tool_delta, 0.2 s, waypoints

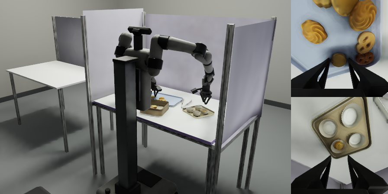R 447 728 1884, 0 100 0, -8 0 100, 46. L 63 801 2215, -1 100 0, -84 -1 -54, 52. Base. Camera 819, 0 34 94, 100 0 0

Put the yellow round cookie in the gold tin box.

R502499500500500500501 L500500500500500500501 B500500500
